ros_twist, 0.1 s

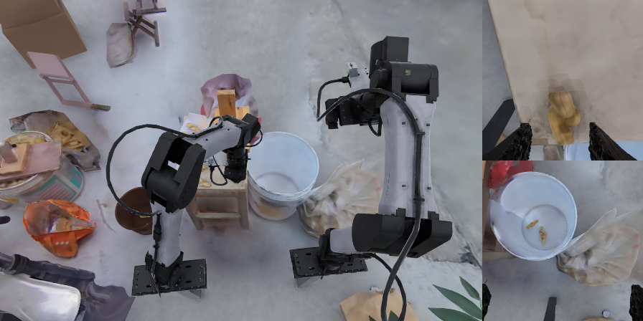R 277 -275 312, 46 -1 -89, 0 -100 1, 94. L 297 10 31, -2 1 -100, 98 -20 -3, 42. Camera -141 19 834, 53 -3 -85, -10 -100 -2

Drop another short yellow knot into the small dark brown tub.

right_twist: {linear: {x: 0.000, y: 0.000, z: 0.000}, angular: {x: 0.00, y: 0.00, z: 0.00}}
right_gripper: {position: 0.094}
left_twist: {linear: {x: 0.002, y: -0.002, z: -0.018}, angular: {x: 0.00, y: 0.00, z: 0.00}}
left_gripper: {position: 0.043}
